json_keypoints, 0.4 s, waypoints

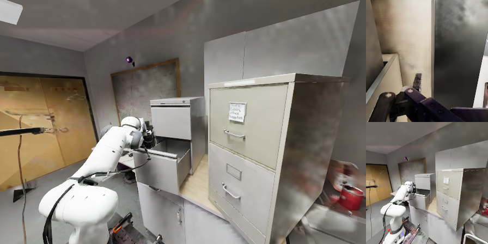R 642 465 179, 9 3 -100, -12 99 2, 88. Camera -86 -498 730, 81 54 -23, 54 -84 -5
{"arm": {"points": [632.2, 461.5, 298.8, 649.1, 411.3, 178.4, 635.9, 518.0, 180.1]}}

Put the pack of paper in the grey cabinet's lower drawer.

{"arm": {"points": [642.2, 471.0, 244.0, 664.1, 421.8, 124.9, 648.9, 524.3, 124.8]}}
